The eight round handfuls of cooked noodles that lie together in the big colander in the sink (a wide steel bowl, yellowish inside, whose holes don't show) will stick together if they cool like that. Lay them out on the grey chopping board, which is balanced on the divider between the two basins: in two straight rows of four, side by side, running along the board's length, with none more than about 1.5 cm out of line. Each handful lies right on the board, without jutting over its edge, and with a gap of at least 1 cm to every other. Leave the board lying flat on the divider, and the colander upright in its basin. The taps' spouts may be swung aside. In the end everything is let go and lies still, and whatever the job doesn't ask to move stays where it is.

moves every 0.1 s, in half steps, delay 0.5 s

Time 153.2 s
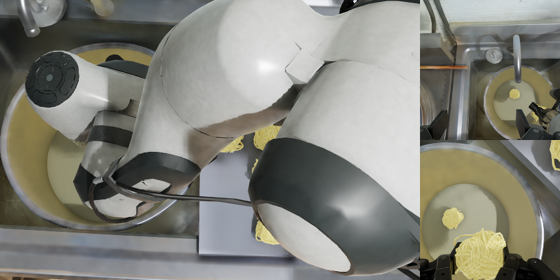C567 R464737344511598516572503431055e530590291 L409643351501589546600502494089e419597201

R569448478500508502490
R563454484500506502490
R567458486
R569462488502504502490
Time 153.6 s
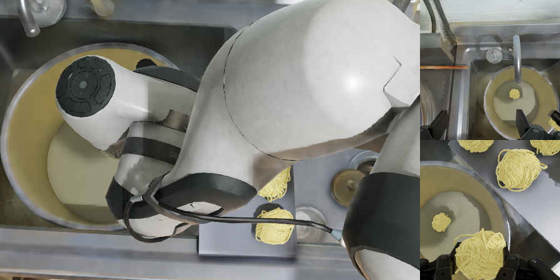C567 R477726336511598516570503429055e541579282 L409643351501589546600502494089e419597201

R564464492
R554490497
R542510504502500504490
R533524510504500504490
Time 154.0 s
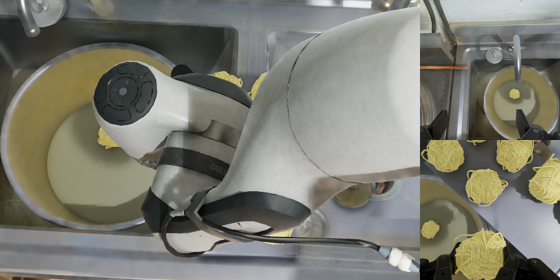C567 R488722331512598515568503426055e550575276 L409643351501589546600502494089e419597201

R515520519504498504490
R497522526506498504490
R484522529506500504490
R478526531506500502490
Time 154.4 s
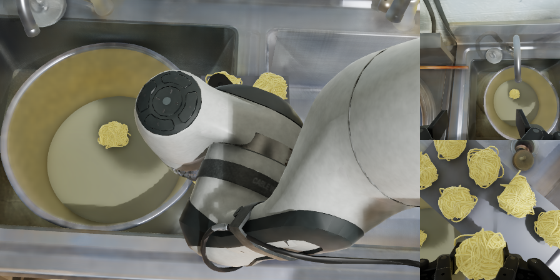C567 R501721326514598513565501424055e559572270 L409643351501589546600502494089e419597201

R476528531
R474528532
R474526534
R472524536
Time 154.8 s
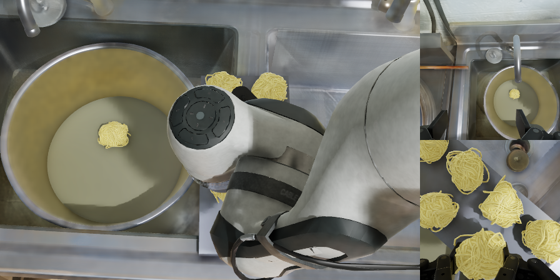C567 R508725324513598513566502425055e560571270 L409643351501589546600502494089e419597201

R472522538
R472520540
R470514542
R468510542
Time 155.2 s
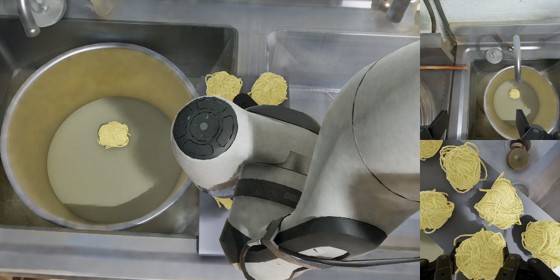C567 R508728323513598514566502425055e557572272 L409643351501589546600502494089e419597201

R468504542
R466502544
R466502544
R466502544
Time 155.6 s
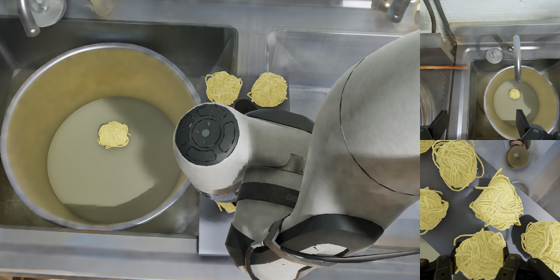C567 R509731323513598513566502425055e555573275 L409643351501589546600502494089e419597201

R470502540
R474502532
R479500519
R486498509
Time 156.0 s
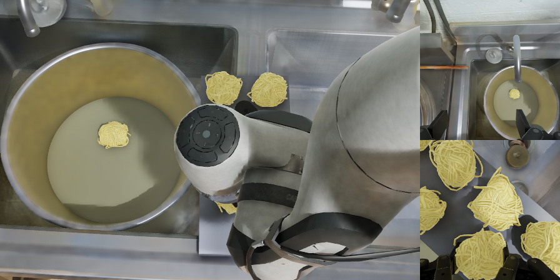C567 R509732323513598513566502425055e554573276 L409643351501589546600502494089e419597201

R494496500
R500494496
R504494494
R504494496
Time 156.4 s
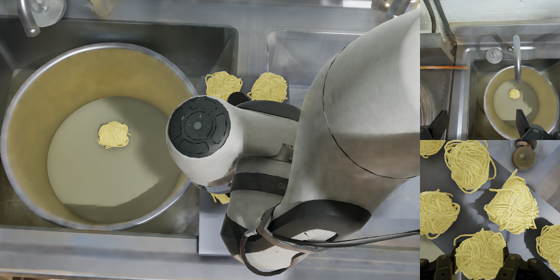C567 R506733327513598515565503424055e553574278 L409643351501589546600502494089e419597201

R504494496
R506494498
R506494498
R506494496
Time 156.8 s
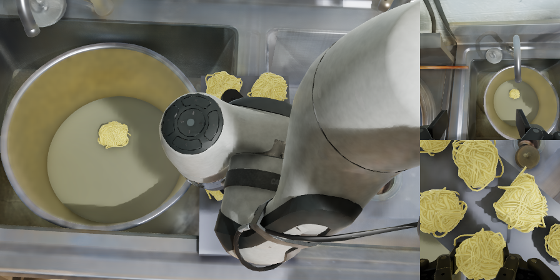C567 R504733328512598515565504425055e551575279 L409643351501589546600502494089e419597201

R504494496
R504494496
R504494496500500500514
R504494496500500500513
R504494498500500500513
R502496498500500500506
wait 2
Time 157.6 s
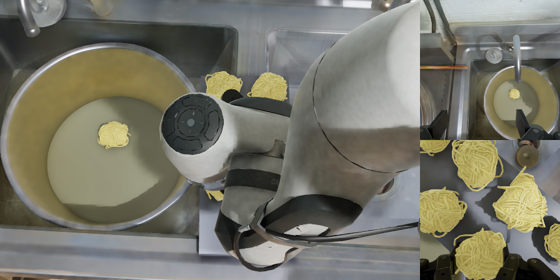C567 R504733328512598515565504424055e551575279 L409643351501589546600502494089e419597201

hold
hold
hold
hold
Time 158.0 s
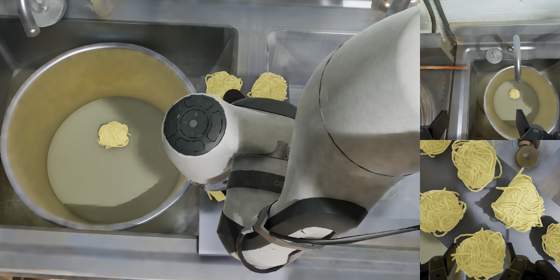C567 R505732328512598516565504424068e552575278 L409643351501589546600502494089e419597201

hold
R500484500
R500466500
R498428502
R498394502
R487380515500492502500
R475380525502486502500
R456418543500476502507
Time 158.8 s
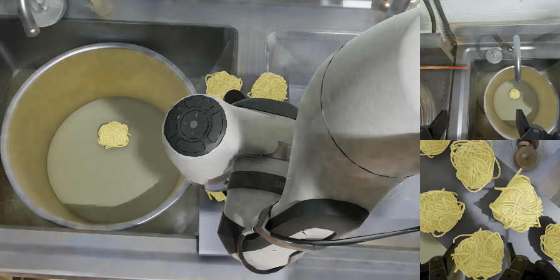C567 R505732328512598516565504424068e552574278 L409643351501589546600502494089e419597201

R437458554500466500507
R433492552498468498507
R425518558496466496506
R418536565494462496506
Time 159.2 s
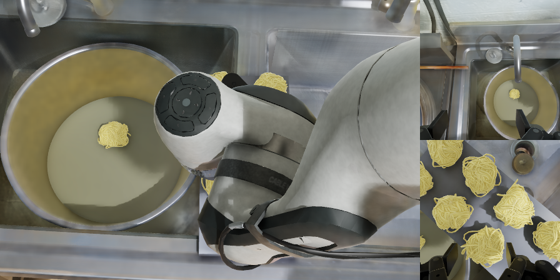C567 R504722328513598515565502424068e559572270 L409643351501589546600502494089e419597201

R419542563494464496505
R414552567496464496505
R412560569498462496505
R418558565498464498505
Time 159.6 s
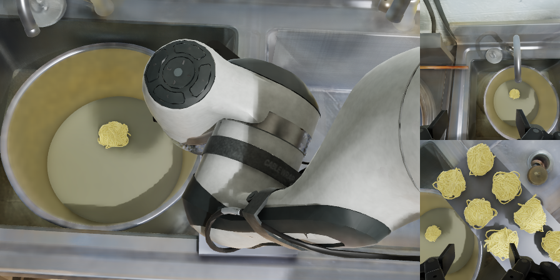C567 R499710335510598520576505436075e564570266 L409643351501589546600502494089e419597201

R418564565500462498500
R418570565500460498500
R425568560500462498500
R425576560500462498500
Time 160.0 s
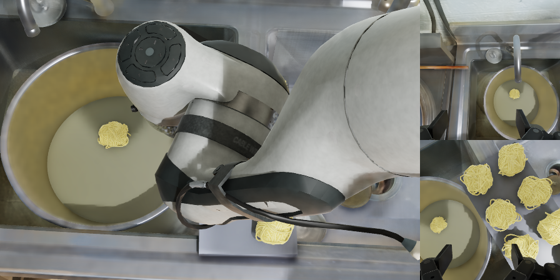C567 R491712342509598519586502450083e556573273 L409643351501589546600502494089e419597201

R423582560502460498500
R429580556502464498500
R429588552502462498500
R429594550502462498500
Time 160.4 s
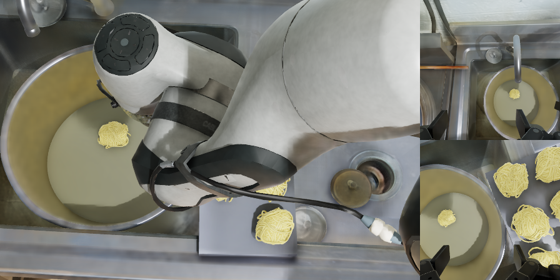C567 R482719348506598520594501466086e548577282 L409643351501589546600502494089e419597201

R435588546500464500500
R434594544500464500500
R434598544500462500500
R440592541502466500500
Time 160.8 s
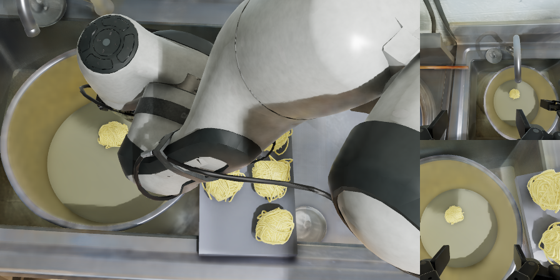C567 R474727354504598521598499483086e540583289 L409643351501589546600502494089e419597201

R438598540502464500500
R436602540502462500500
R440596537502464500500
R438600538502464500500
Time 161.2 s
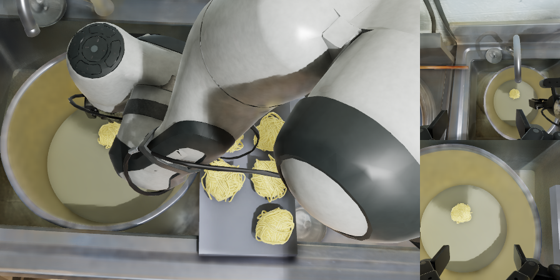C567 R468736357503598521600498497086e534590296 L409643351501589546600502494089e419597201

R440600537502466500500
R444596535500468500500
R454578529500476500500
R461570526502480502500
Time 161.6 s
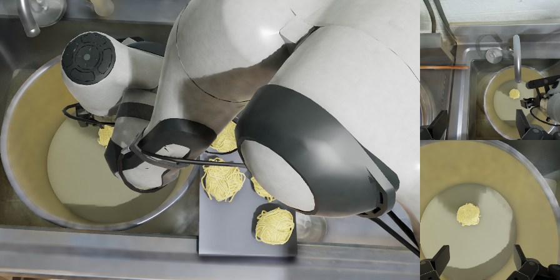C567 R462746361500598521599497513086e528599302 L409643351501589546600502494089e419597201

R469564522502484502500
R475560519502486502500
R477558517502488502500
R479554515502490502500
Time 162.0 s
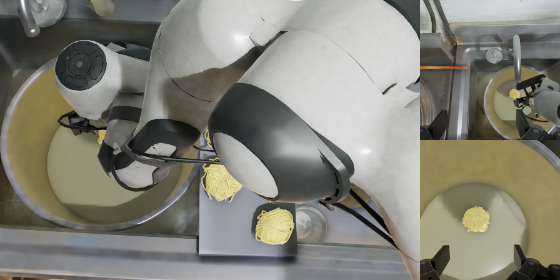C567 R455758364498598521595496529086e523609308 L409643351501589546600502494089e419597201

R479550515502490502500
R481548513502490502500
R481548513502490502500
R481548511502490502500
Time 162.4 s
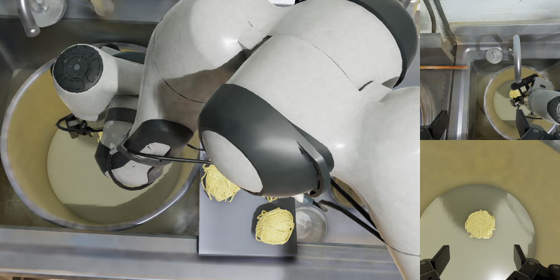C567 R452763366497598520594495534086e521615311 L409643351501589546600502494089e419597201

R483544511502490502500
R484538509502492502500
R486534509502492502500
R486530507502492502500
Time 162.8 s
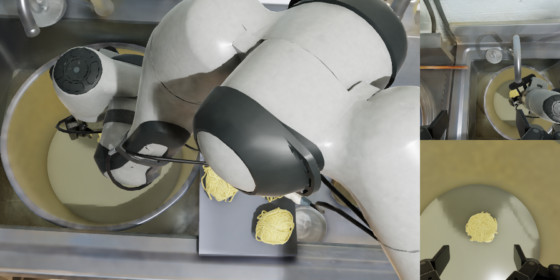C567 R451767367497598520593495536086e520619312 L409643351501589546600502494089e419597201

R488530507502492502500
R488530507502492502500
R490528507
R494522506
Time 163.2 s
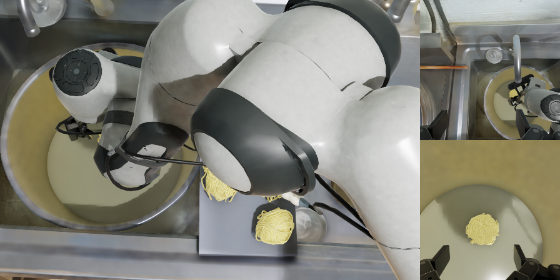C567 R450769367497598520593495537086e519621312 L409643351501589546600502494089e419597201

R496512506
R500500506
R502494504
R504490502
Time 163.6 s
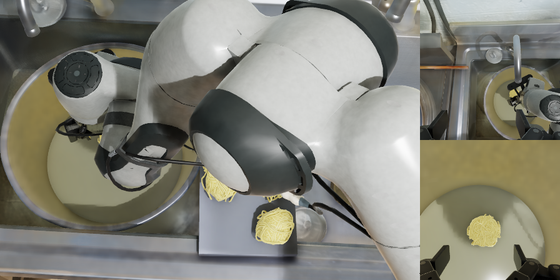C567 R449770368496598521592496539086e519622313 L409643351501589546600502494089e419597201

R504492500
R504492498
R504492496
R504492496
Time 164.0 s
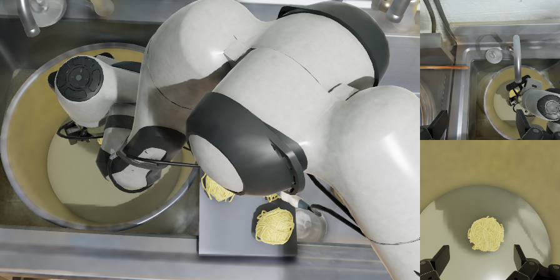C567 R448773368495598521591496540086e518626314 L409643351501589546600502494089e419597201

R504492496
R504494496
R506494496
R506496494
R508498494
R508500494
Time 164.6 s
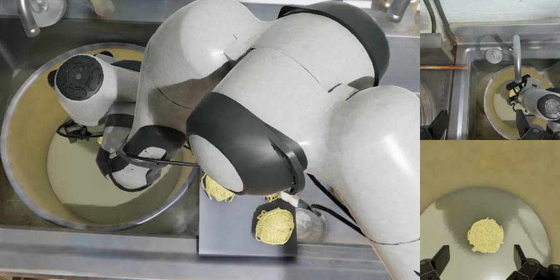C567 R448773369495598521592496540086e518625314 L409643351501589546600502494089e419597201

R506500494
R504500498
hold
R500526506
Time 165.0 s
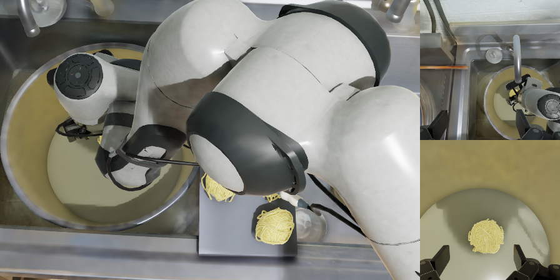C567 R448772369495598521592496540086e518625314 L409643351501589546600502494089e419597201

R499552510
R497572514
R489584517
R479574519
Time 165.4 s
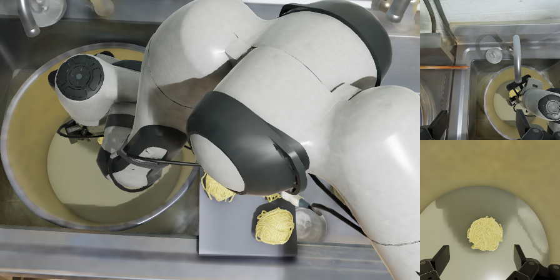C567 R449772368495598521591496540086e518625313 L409643351501589546600502494089e419597201

R471570522
R471562524
R471556522
R473552522
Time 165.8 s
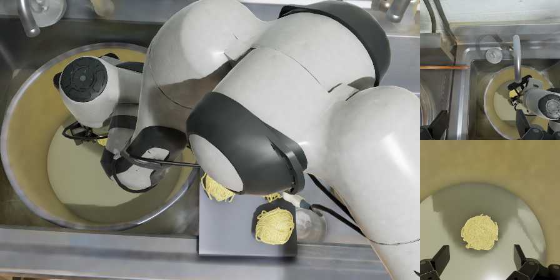C567 R452776368497598520592495540086e518626314 L409643351501589546600502494089e419597201

R473544520
R475540517
R477540515
R479542515
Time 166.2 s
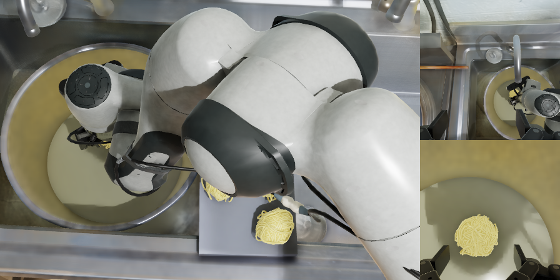C567 R452783369497598520592495540086e517632315 L409643351501589546600502494089e419597201

R479544513
R479542513
R479536513
R479530513
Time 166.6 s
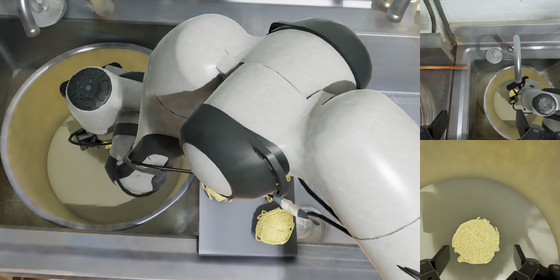C567 R451786370497598520592494540086e516636316 L409643351501589546600502494089e419597201

R479526513
R479524511
R479524511
R481522511
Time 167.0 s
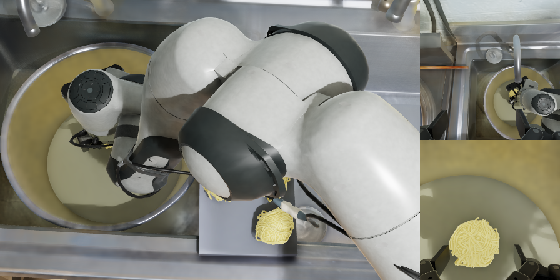C567 R452788370497598520591494540086e516638316 L409643351501589546600502494089e419597201

R483516511
R486508509
R492500506
R496494502
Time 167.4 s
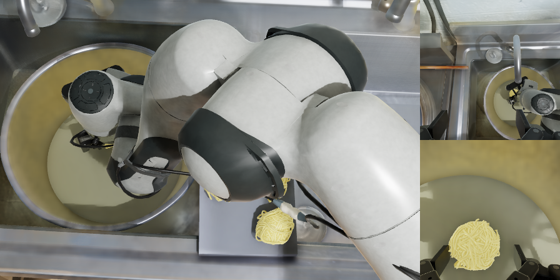C567 R451790370497598520591495540086e516639316 L409643351501589546600502494089e419597201

R500492500
R502492498
R504494496
R506494496
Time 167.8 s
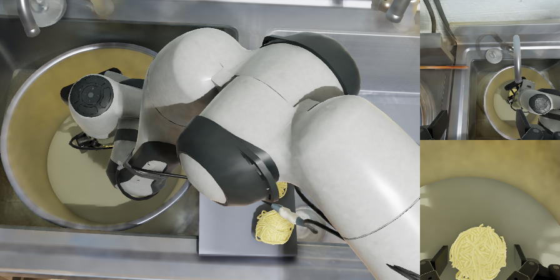C567 R449793372495598521591496541086e515643316 L409643351501589546600502494089e419597201

R506494496
R506494496
R506494496
R506494496
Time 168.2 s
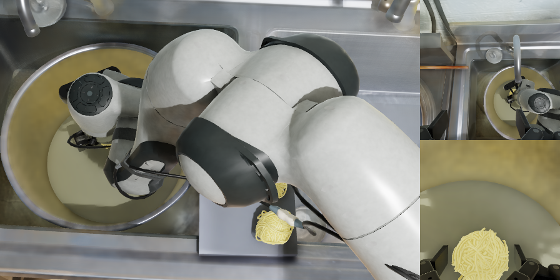C567 R448793372495598521591496540086e515644316 L409643351501589546600502494089e419597201

R506494496
R506494496498500498460
R506496496498500498460
R506498496498500498460
R506500496498500498460
R504500496498500498460
R502500498500500498460
R500500498500500500460
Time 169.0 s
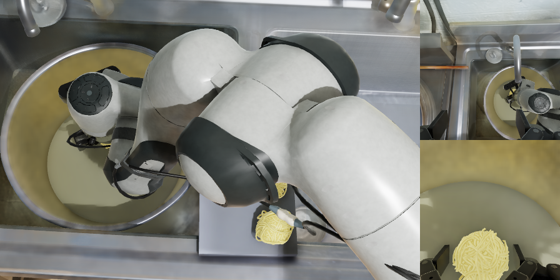C567 R448792372495598521591496540075e515643316 L409643351501589546600502494089e419597201

hold
hold
hold
hold
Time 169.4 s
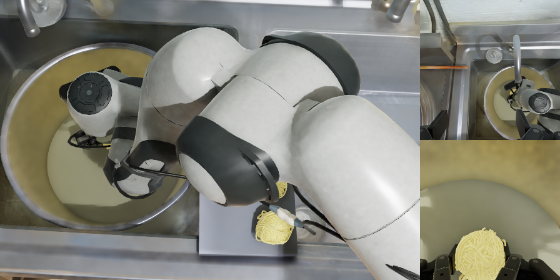C567 R449792372496598521591495540058e515643316 L409643351501589546600502494089e419597201

R500482498
R502464496
R509428489
R515398483
R524376471500508500490
R534368460500516500490
R543370447498526498490
R549374441500532498490
